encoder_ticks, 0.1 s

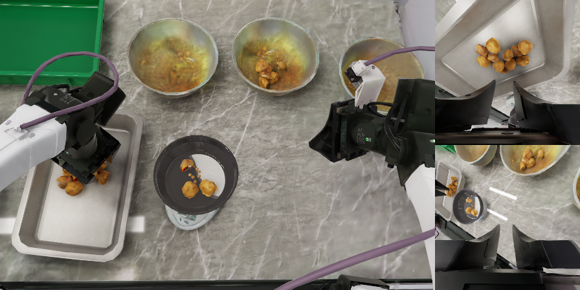R joints -8 71 55 -40 -33 -14, 293 -260 161, 54 48 -69, 38 -87 -31, 29. L joints -30 98 68 -59 -13 -83, 267 159 67, 12 18 -98, 81 -59 -1, 41. Camera 3 -10 848, 37 -8 -93, -2 -100 8
1953,2856,2677,1588,1669,1892,29,1706,3159,2824,1375,1903,1099,41

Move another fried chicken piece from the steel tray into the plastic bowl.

1953,2856,2677,1588,1669,1892,30,1639,3182,2776,1438,1798,1018,42
